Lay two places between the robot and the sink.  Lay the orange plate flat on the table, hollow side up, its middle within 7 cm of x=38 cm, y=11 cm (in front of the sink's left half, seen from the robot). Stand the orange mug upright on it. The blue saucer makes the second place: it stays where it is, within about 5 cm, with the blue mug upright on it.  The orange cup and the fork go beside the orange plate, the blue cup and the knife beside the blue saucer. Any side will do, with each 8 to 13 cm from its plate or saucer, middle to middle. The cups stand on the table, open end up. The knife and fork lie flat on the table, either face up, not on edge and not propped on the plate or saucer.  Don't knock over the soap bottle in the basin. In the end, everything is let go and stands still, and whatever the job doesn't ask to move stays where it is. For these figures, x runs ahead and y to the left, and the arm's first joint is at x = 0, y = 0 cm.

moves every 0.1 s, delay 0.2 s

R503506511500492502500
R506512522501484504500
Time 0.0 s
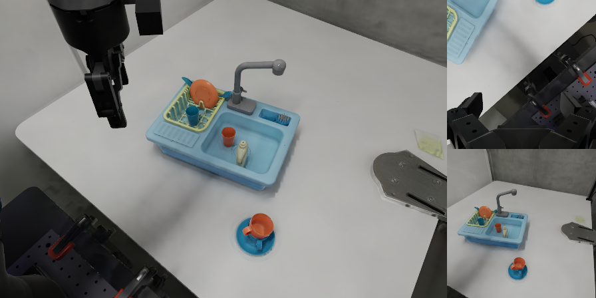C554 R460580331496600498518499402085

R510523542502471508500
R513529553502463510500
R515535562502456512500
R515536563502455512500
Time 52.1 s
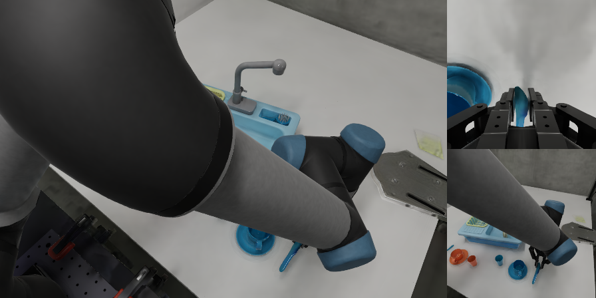C554 R546672309478593471580500441014

hold
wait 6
R500508499
R500515499
R500518500
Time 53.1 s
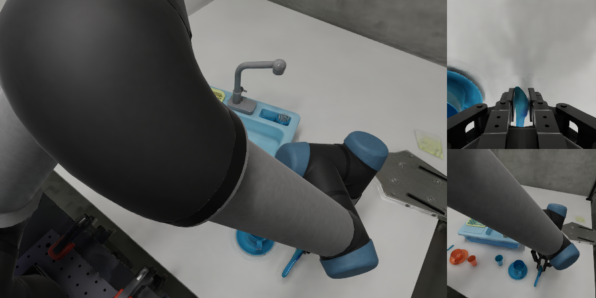C554 R546675308478593471580500440014

R500514500
R500510500
R500509500
R500505500
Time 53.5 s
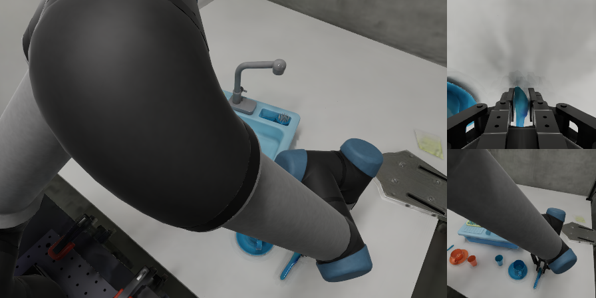C554 R546680308478593471580500440014

R500503500
hold
hold
hold
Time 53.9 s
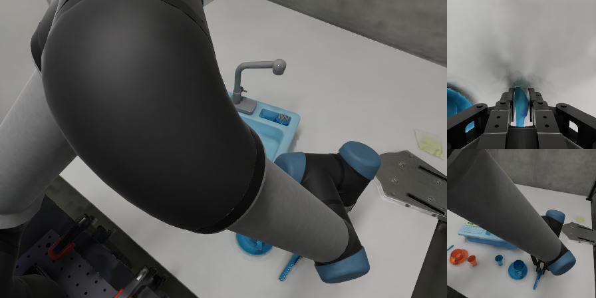C554 R546681308478593471580500440014

hold
R500499500500500500530
R500499500500500500530
R500498500500500500530
R500498500500500500521
R500486500500500500509
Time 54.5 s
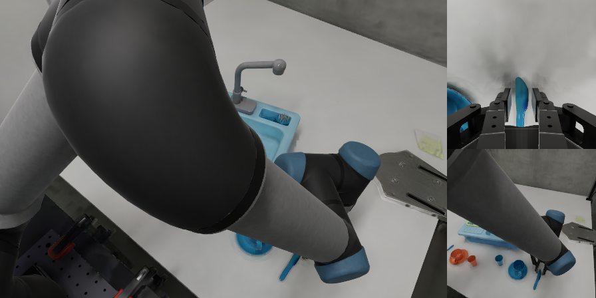C554 R546681308478593471580500440040

R501475500
R499453501
R496440501501500499500
R485430504503500498500
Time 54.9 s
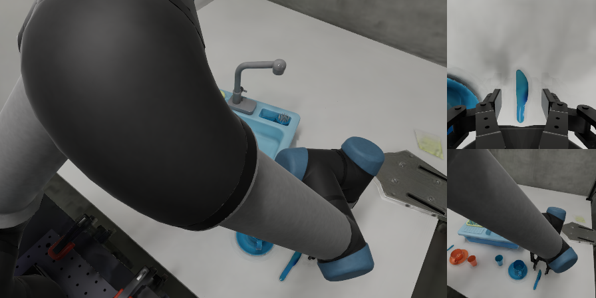C554 R546674308477593471580501440045

R474431507504500497500
R458440512506500495500
R449447515507500494500
R441455517508500494500
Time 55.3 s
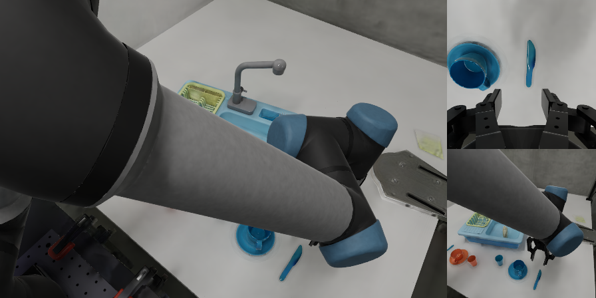C554 R535648311481595476580500440045

R440457517508500494500
R439459517508500494500
R439459517508500493500
R439459517508500493500
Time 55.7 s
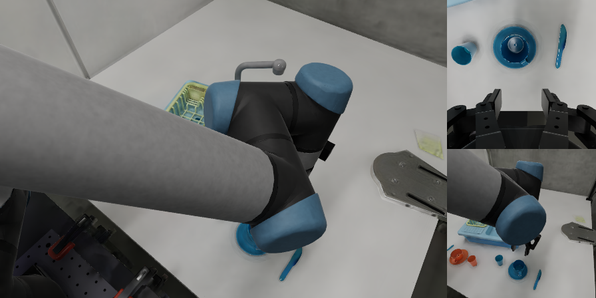C554 R517634316488598484580500440045

R438460517508500493500
R442462516508500494500
R445465515508500495500
R459474511506500496500
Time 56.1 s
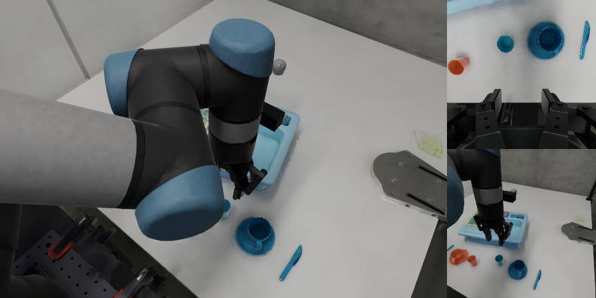C554 R495620322496600494580500440045

R471482508504500497500
R487492504
R493497502
R498500500
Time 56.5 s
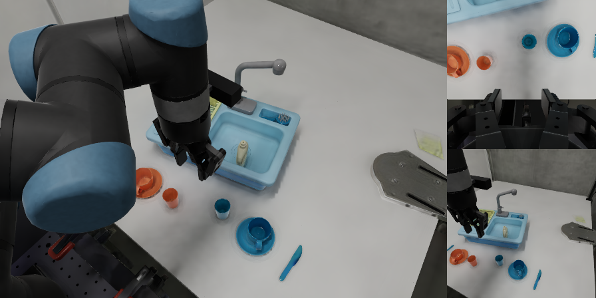C554 R484612325500600500580500440045

hold
hold
hold
hold
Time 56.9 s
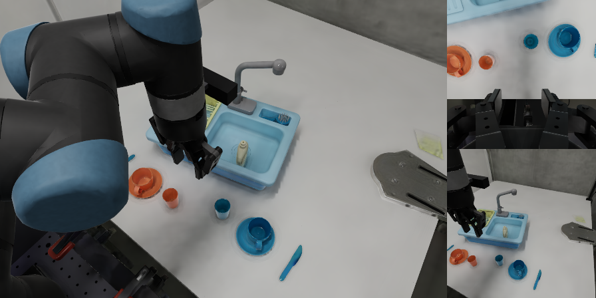C554 R483612325500600500580500440045

hold
hold
hold
hold
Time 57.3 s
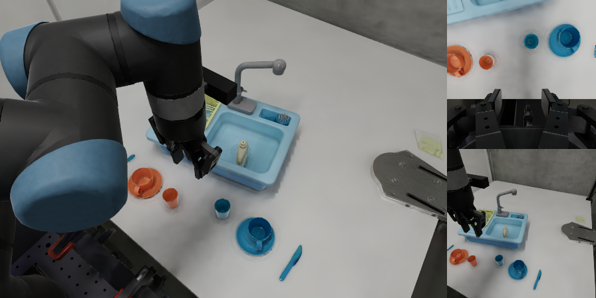C554 R483612325500600500580500440045

hold
hold
hold
hold
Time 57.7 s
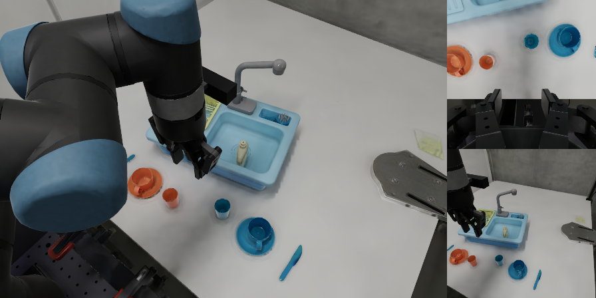C554 R483612325500600500580500440045

done
